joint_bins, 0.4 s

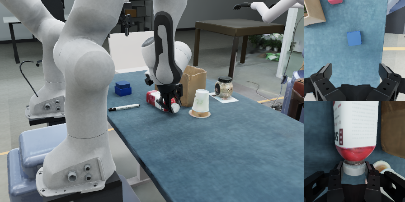R joints 3 23 20 -137 -109 168 -19, 435 2 39, 42 8 -90, 89 16 43, 38. L joints 8 -39 12 -154 8 116 58, 319 370 297, 0 0 -100, -100 -1 0, 85. Camera -143 -932 518, 41 83 -38, 90 -44 1

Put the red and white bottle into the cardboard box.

128 124 129 123 122 127 136 0 128 128 128 128 128 128 128 255
